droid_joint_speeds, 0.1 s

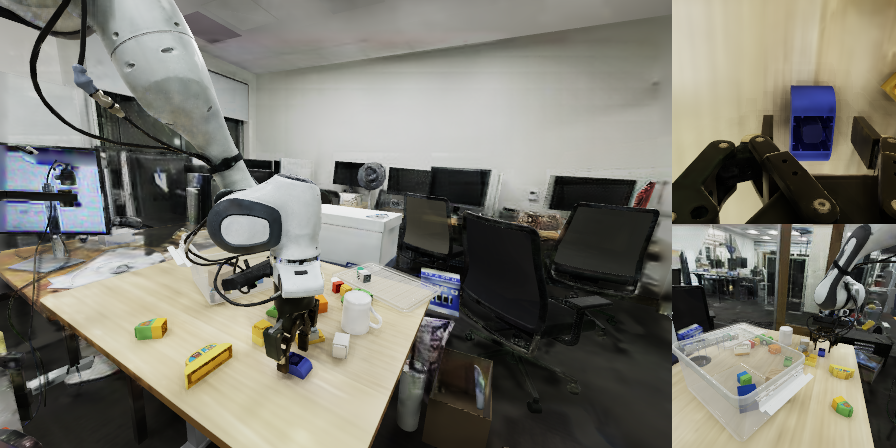R joints -15 30 -14 -127 19 156 38, 464 -284 28, 0 -1 -100, 99 16 0, 61. Camera 139 -595 403, 79 56 -23, 59 -81 6

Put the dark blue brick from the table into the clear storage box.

[0.02, 0.01, -0.04, 0.04, -0.06, -0.17, 0.05, 0.76]
